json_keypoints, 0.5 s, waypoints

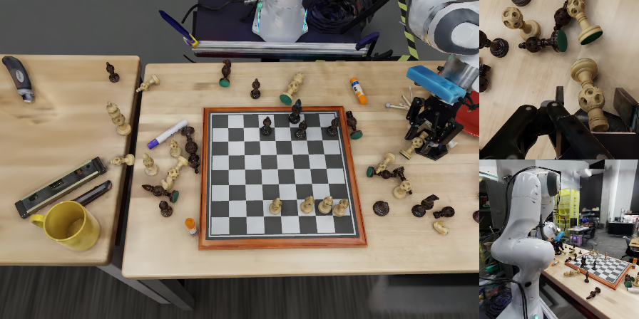R 502 293 34, 49 -31 -81, -86 -33 -39, 52. Camera 947 -159 844, -45 1 -89, 2 100 1
{"arm": {"points": [443.8, 330.7, 131.5, 533.5, 304.8, 47.9, 471.4, 281.3, 19.7]}}

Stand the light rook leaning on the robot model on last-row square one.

{"arm": {"points": [442.4, 330.5, 133.6, 532.2, 304.6, 50.1, 470.1, 281.0, 21.9]}}
